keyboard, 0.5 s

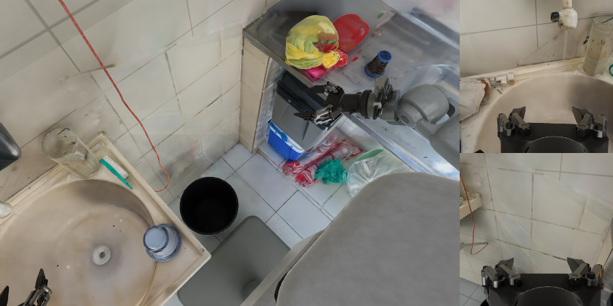R 208 733 467, -77 53 36, 42 0 91, 89. L -473 733 -12, -39 58 72, 88 0 47, 79. Camera 871, 0 92 39, 100 0 0

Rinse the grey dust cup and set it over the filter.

R> a63 f1 s38 q12 l1
